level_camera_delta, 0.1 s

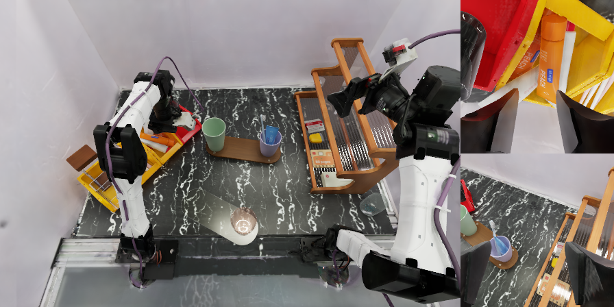R 289 441 448, -43 18 89, 90 0 43, 89. L -286 724 549, -7 100 5, -14 4 -99, 40. Camera 849, -2 86 51, 100 2 0

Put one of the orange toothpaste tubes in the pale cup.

R500500500500500500501 L495501492495501502501
